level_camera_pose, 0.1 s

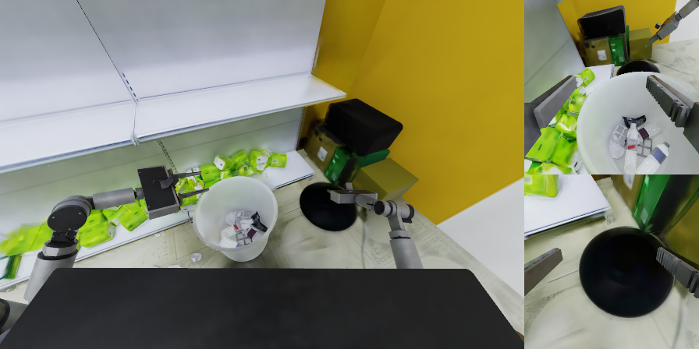R 395 697 505, -1 69 73, 100 -1 2, 92. L -215 465 375, 77 35 54, 50 20 -84, 69. Base. Camera 1023, 0 75 66, 100 0 0
R599674376499569573600499502092 L446616344577535554550520416069 B500500500

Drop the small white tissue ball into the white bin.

L427638349562554557567501426070
